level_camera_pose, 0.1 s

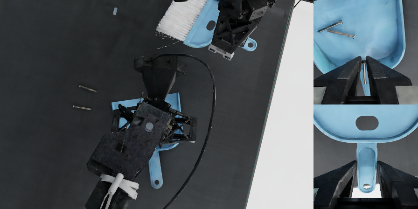R 154 600 228, 8 100 -5, 50 0 87, 24. L -9 629 36, 0 100 1, 99 0 -11, 5. Camera 693, -1 99 14, 100 1 0
R538650307508600495550500587024 L498657259500600501599500489005

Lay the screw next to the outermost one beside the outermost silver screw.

R538650307508600495550500587000 L497658259499600500592501539000
